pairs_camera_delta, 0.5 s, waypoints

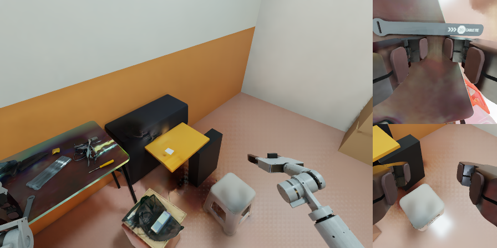R 428 191 1035, 0 1 100, 100 -1 0, 101. L -694 400 719, -1 77 64, 36 60 -72, 44. Base. Camera 779, 0 -77 -64

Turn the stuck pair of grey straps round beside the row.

R: position x=+0 y=+0 z=+0 | L: position x=+0 y=+0 z=+0 grip=+2 | base forward=+0 left=+0 turn_left=+0.0
